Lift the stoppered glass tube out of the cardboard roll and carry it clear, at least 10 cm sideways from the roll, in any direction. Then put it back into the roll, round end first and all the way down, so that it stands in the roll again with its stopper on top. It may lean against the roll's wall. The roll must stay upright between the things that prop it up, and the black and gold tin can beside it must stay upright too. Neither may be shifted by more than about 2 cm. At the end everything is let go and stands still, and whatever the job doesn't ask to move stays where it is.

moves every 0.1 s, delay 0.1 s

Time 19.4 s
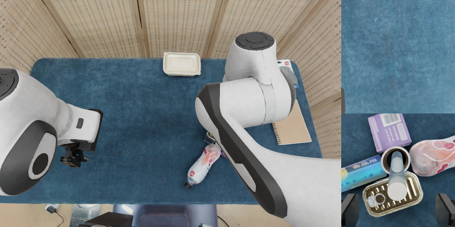C569 R551656297514598485421502439060e553552195 L442644276502600499490499401085e427558160

done
